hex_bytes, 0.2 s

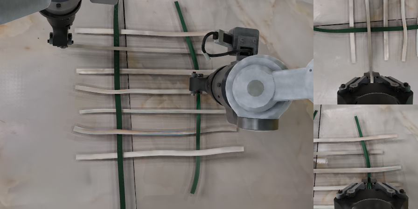R 259 853 296, -1 94 34, 100 0 3, 7. L -12 842 351, 4 100 -1, 3 -1 -100, 7. Camera 872, 19 94 27, 98 -20 0

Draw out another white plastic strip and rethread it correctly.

8017FB8008058017F8F508987FA8177F681C7FFF71
